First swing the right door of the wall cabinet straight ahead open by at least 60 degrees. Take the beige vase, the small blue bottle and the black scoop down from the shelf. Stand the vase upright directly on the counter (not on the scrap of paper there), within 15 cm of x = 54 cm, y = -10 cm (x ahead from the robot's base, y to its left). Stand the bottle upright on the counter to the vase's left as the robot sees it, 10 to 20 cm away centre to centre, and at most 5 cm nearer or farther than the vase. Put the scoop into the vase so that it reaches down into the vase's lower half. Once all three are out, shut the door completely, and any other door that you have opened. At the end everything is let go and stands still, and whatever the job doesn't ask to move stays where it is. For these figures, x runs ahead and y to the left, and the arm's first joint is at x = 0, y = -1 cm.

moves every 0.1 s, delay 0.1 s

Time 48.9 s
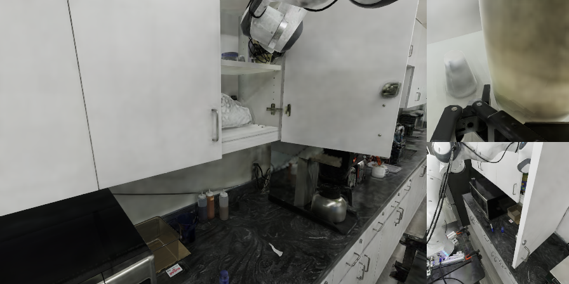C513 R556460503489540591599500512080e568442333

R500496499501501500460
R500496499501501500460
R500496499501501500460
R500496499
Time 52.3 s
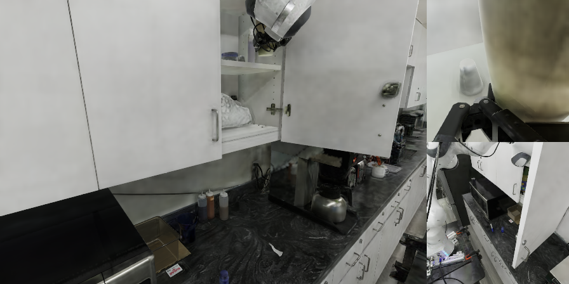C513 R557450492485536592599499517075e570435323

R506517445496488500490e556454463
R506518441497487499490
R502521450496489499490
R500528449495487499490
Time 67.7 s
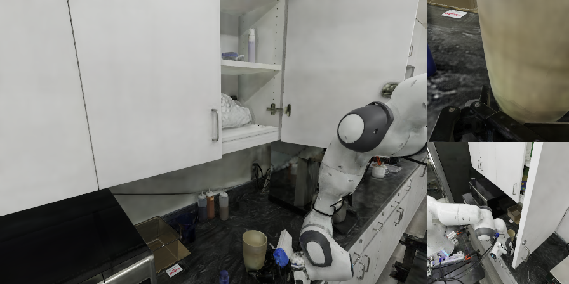C513 R532662422420540545549500587088e603519375

R527437485496499494500
R519418488496499493500
R513429490496499494500
R512425488496498494500
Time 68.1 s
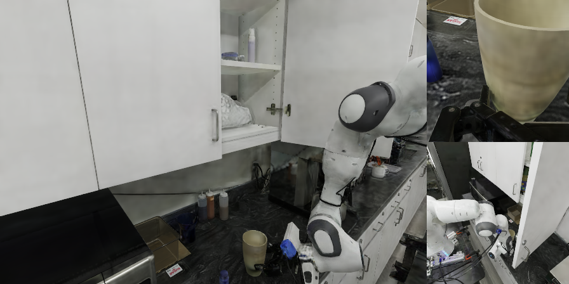C513 R537650421421542545549499587088e605506378

R511422486495498493500
R511416487495498493473
R511432488496498494473
R512428490496498494477
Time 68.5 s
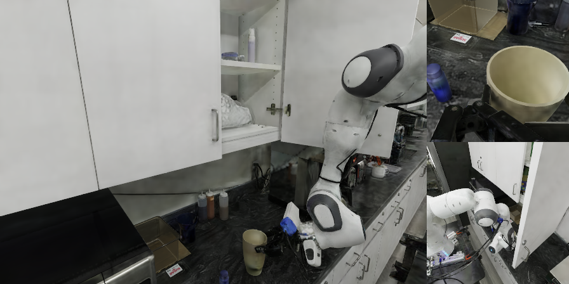C513 R538632421422547543547499588084e605486379

R510422491496497496478
R509413494495496497478
R507427494496496498478
R507422495496494498490e504426468
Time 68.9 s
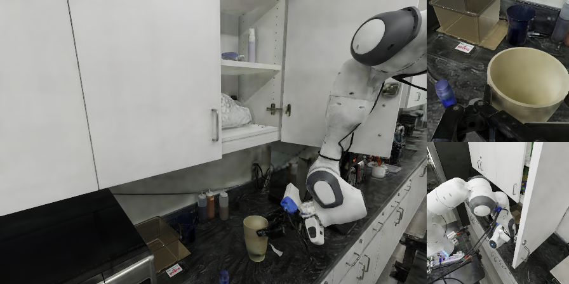C513 R539615422423550540545497589083e606469375

R507420494496493498490e505427463
R506413495496491498490
R506429494496493498490
R506425495497493498490
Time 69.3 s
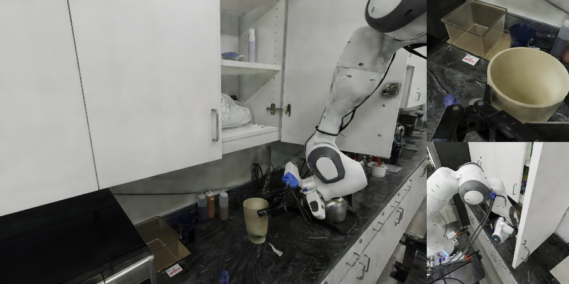C513 R539597424421551534539498592083e607453369

R506422494497492498490
R506415495497491498490
R506408498497491498490
R508428496497494498490
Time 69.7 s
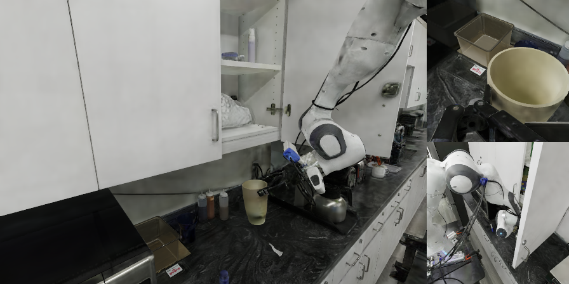C513 R538578426419552527530498595083e608441360

R508427495497494498490
R508427493497493497490
R508420495497492497490
R507411498497492498490
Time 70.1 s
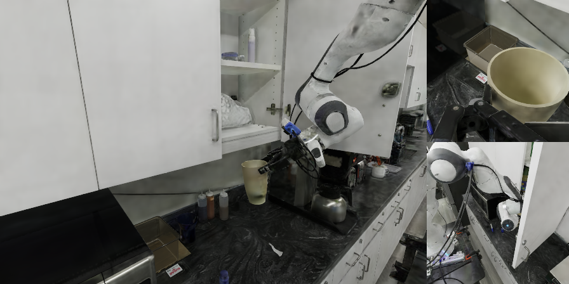C513 R538560428418554520522497598083e610430350

R506429495497495499490
R506428494497494499490
R506428494497493499490
R506420496496492499490
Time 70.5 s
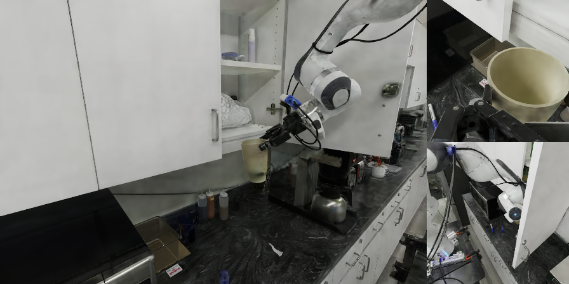C513 R537540431418555513514497599083e612423339

R506411501497492499490
R505407504497492499490
R504407505497493499490
R503409506497495499490
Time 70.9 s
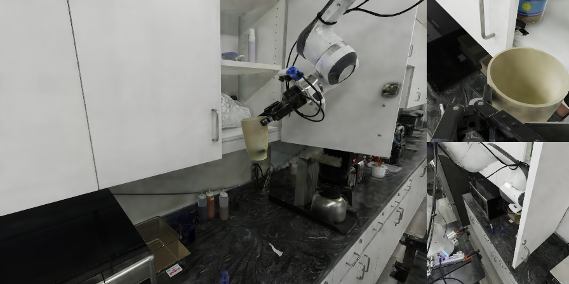C513 R537518433417556505504497600083e614418331

R500412508497497498490
R499414509497499498490
R496415512496502498490
R494415514496504498490
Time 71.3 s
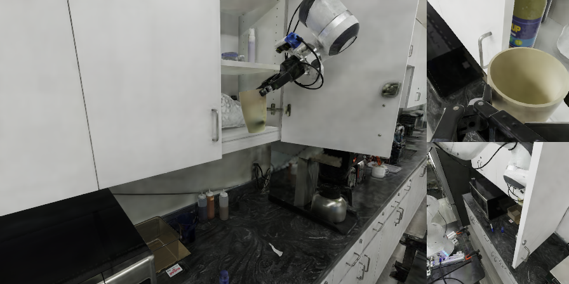C513 R536494437417556501499497600083e615416326

R492416516496508499490
R490417518497510499490
R486419519497512499490
R482420520497514498490
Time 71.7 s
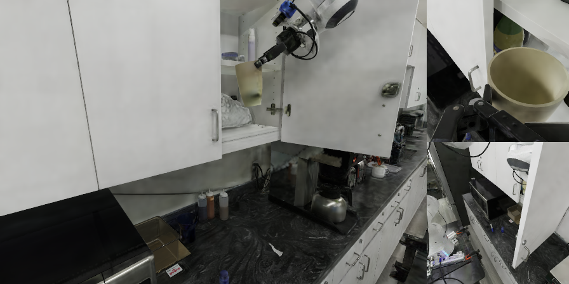C513 R533471443418556506506498600083e615416324

R477434524497511498490
R473447529498508499490
R467457536499505501490
R472471535499504501490
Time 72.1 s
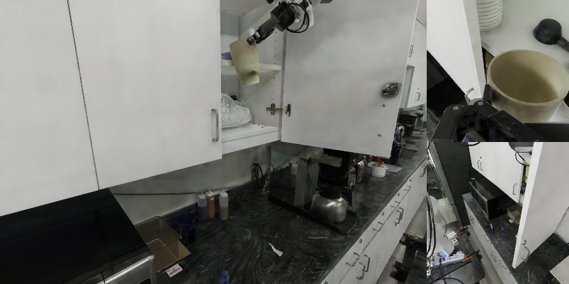C513 R528454446420558510512499599083e614416325

R470482540499500501490
R470490542500498501490
R470495544500498501490
R471499545501498501490
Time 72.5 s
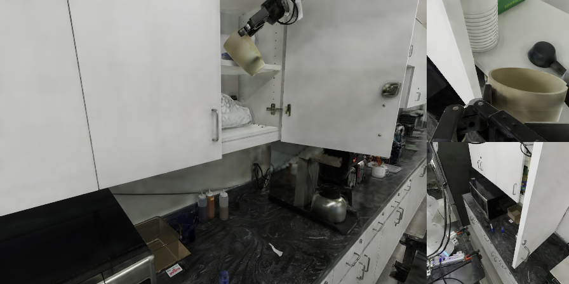C513 R520448451419558507509501600083e612419333

R475504542
R480508538501499499490
R485509532
R488509526500500497490
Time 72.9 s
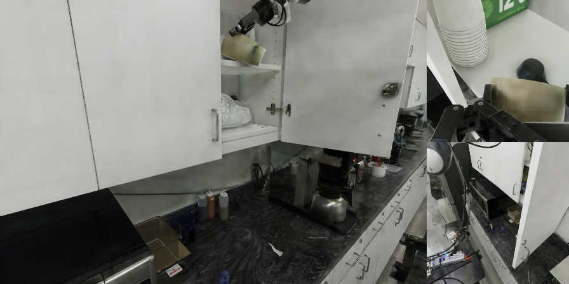C513 R514446458417556505505500600083e609425343

R490507521499500497490
R491506517499499497490
R492506515
R492505514
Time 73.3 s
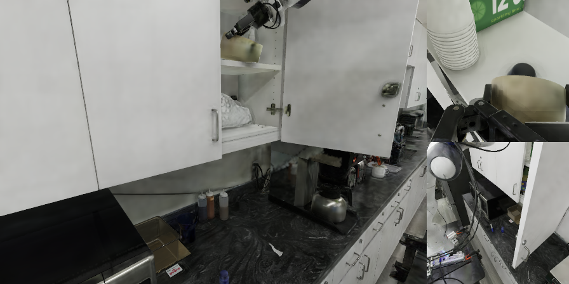C513 R511447463417556503503499600083e607430349

R494505512
R496505509
R498505506499501497490
R500504504498501497490
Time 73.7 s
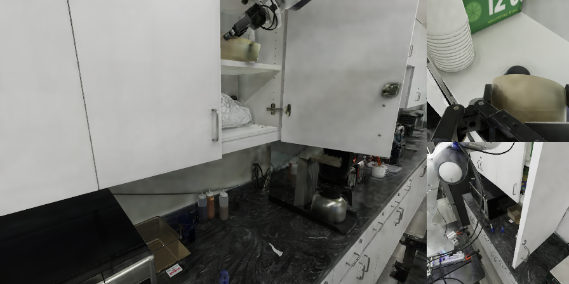C513 R509448465417556503503499600083e606434353

R501503503498501497490
R501503503498501497490
R501502502
hold
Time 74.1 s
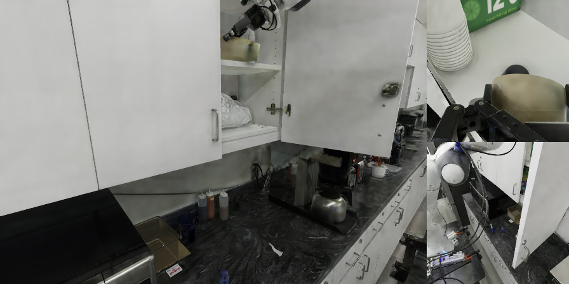C513 R509448466418557502503500600083e605435354

hold
hold
hold
hold
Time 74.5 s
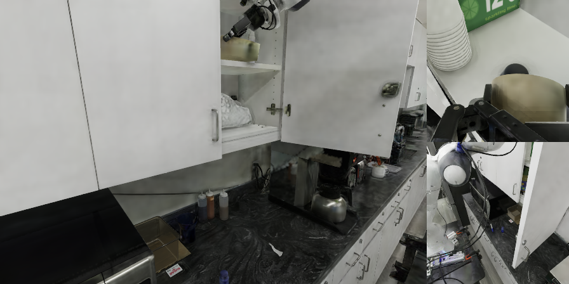C513 R509449466418558502503500600083e605436355

hold
hold
hold
R500499499500500500514
R500499499500500500506
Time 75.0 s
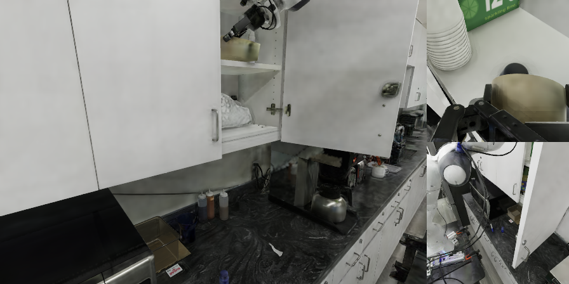C513 R509449466418558502503500600083e605436355

R500499499500500500506
hold
R499499498
R499499498
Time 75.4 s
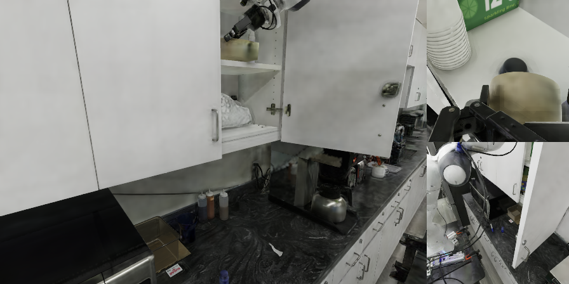C513 R509449467419558503503500600089e605436355

R499499498
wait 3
R508498498500503500500
R516497498500506499500
R526500496500509496500
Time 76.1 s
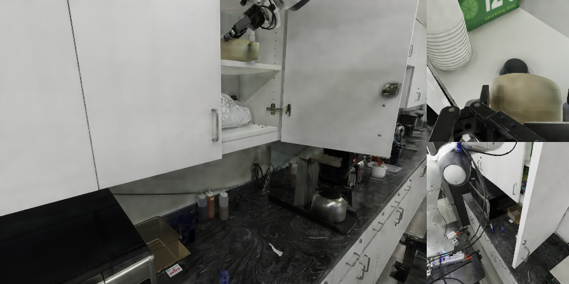C513 R510448466419558503504500600089e605435354

R532504494499511493500
R536510491499511490500
R537514490499511487500
R535519490499510487500
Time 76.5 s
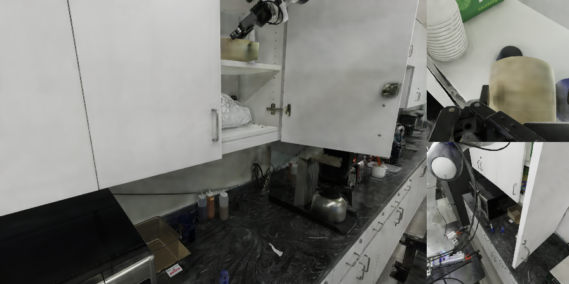C513 R517448466423563509512501599089e607430349

R532522491499509487500
R523525492499507489500
R516526494499506491500
R509520495500504494500
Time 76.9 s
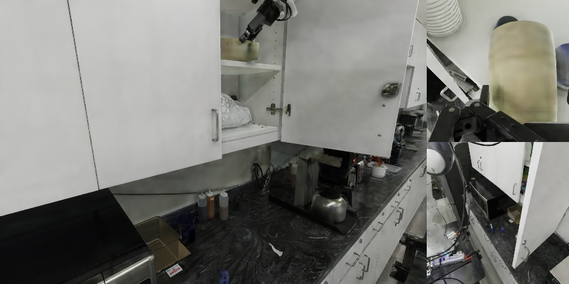C513 R526452464432572512519501598089e608426344

R506518497500503496500
R505516497501503496500
R505514498501502497500
R504512498501502497500
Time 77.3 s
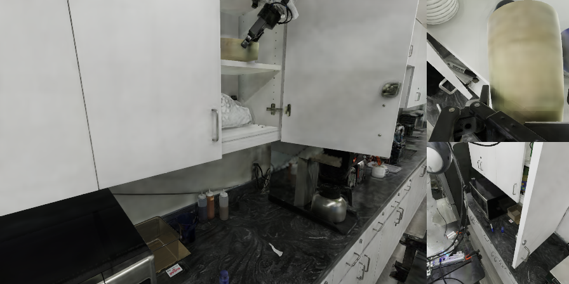C513 R528457463436575512520501598089e608425342

R503508498
R502506498
R502505498
R501504498
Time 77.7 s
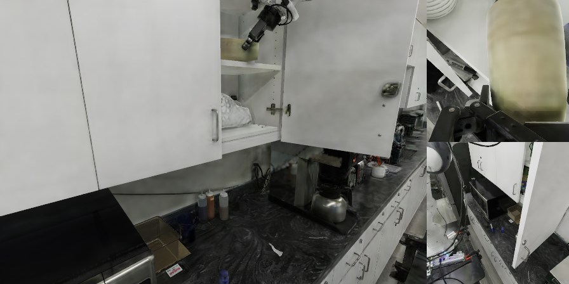C513 R528458463437576512521501598089e608425342

R501504498501501499460
R501503498501501500460
R501502499500501500460
R501501500500500500460
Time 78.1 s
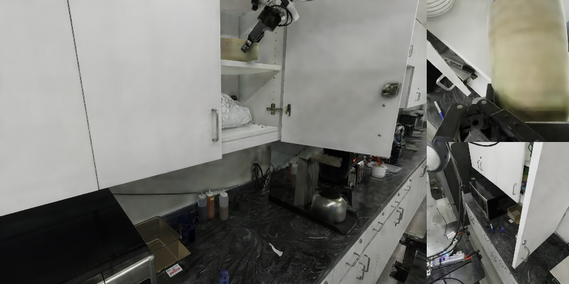C513 R529459462437577514522500598078e609424340

R500501500500500500460
R500501501500500500460
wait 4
R502495499
R503489497
R503489497
R502489496
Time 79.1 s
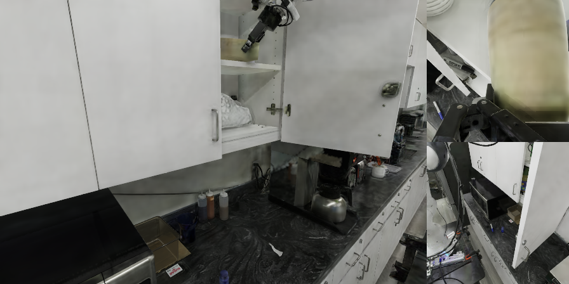C513 R529459462438577515523500597078e609423340

R501489496
R500489496
R500489495
R500489495
R500490496
R500491498
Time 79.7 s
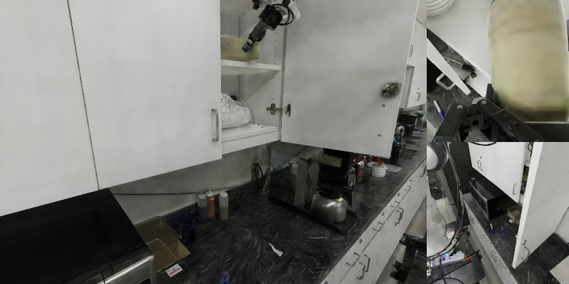C513 R530458462438577515523500597078e609423339

R499494500
R499497501
R499500503
R499500503
